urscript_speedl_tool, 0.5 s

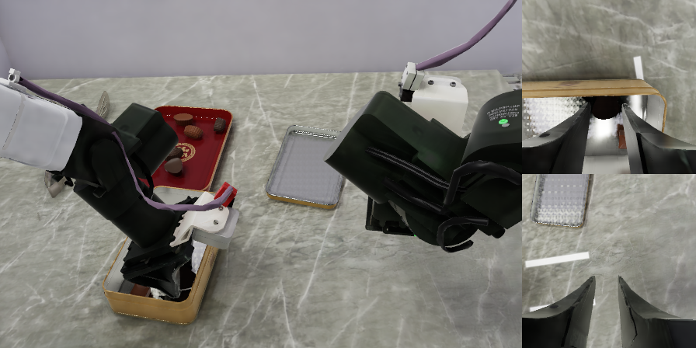R 151 377 352, 13 58 81, 99 -1 -15, 27. L -115 490 333, 55 83 -12, -19 -2 -98, 42. Camera 516, -1 68 73, 100 2 0

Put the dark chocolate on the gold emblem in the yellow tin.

speedl(in_tool([0.000, 0.000, 0.000, 0.00, 0.00, 0.00]), a=5) # right
rq_move(181) # right
speedl(in_tool([0.003, -0.001, -0.004, 0.02, 0.01, 0.01]), a=5) # left
rq_move(147) # left
